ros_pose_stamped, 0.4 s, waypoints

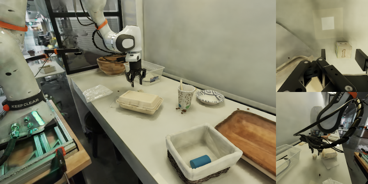R 548 -58 73, 1 -1 -100, 98 -18 1, 58. Camera 34 -681 430, 57 68 -45, 75 -66 -5
pose: {position: {x: 0.5483, y: -0.0577, z: 0.0734}, orientation: {x: 0.769, y: 0.639, z: 0.000, w: 0.004}}
gripper: {position: 0.0583}

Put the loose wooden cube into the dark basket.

pose: {position: {x: 0.5633, y: -0.0734, z: 0.0361}, orientation: {x: 0.765, y: 0.644, z: 0.001, w: 0.000}}
gripper: {position: 0.0577}
